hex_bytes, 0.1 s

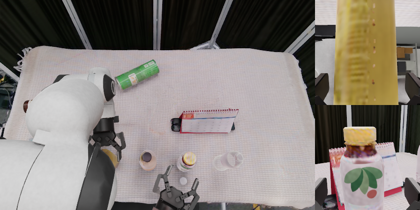R 95 707 30, 47 3 88, 88 1 -47, 85. L -179 752 77, 8 36 -93, 100 0 8, 85. Camera 867, 1 93 36, 100 -1 0

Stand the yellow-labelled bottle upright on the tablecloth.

8008008008008008000007A48066FB800800800000
